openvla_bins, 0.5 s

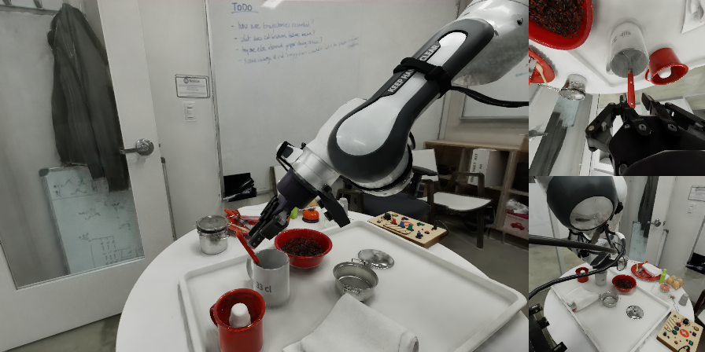R -22 130 500, -63 75 19, 0 24 -97, 35. Camera 415, -3 -97 -25

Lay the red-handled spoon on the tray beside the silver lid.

122 136 130 128 128 128 110
